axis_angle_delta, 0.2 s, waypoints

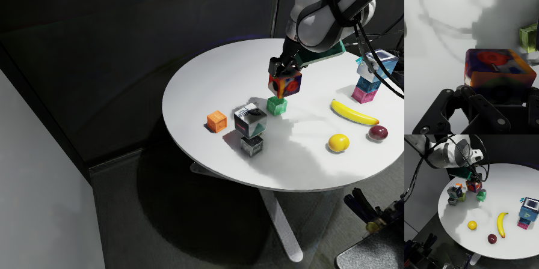R 684 22 179, 19 -2 -98, 10 99 0, 67. Camera 152 533 657, 65 -24 -72, -42 -90 -9

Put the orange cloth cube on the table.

position: 2.8 -4.3 -2.3; rotation: -0.10 -0.26 -0.96 3.7; gripper: 2.7
